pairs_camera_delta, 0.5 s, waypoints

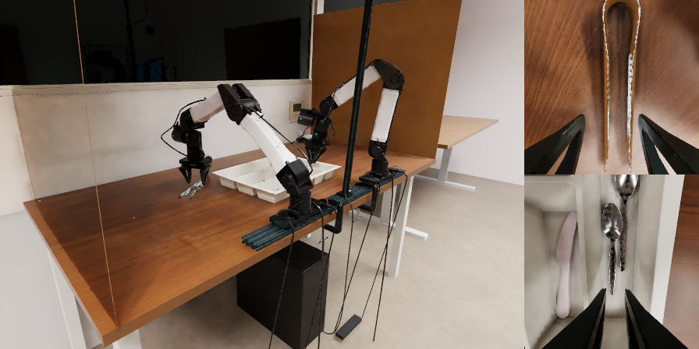R 218 -60 1339, -16 87 47, 68 -25 69, 21. L -255 27 1201, -2 95 32, 97 10 -22, 58. Camera 428, 0 -95 -31

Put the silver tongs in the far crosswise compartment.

R: position x=+27 y=-71 z=+21 rotation rx=+1.2 ry=+10.3 rz=+5.8 grip=+1 | L: position x=+6 y=+20 z=-1 rotation rx=-0.8 ry=-0.1 rz=-1.2 grip=+2
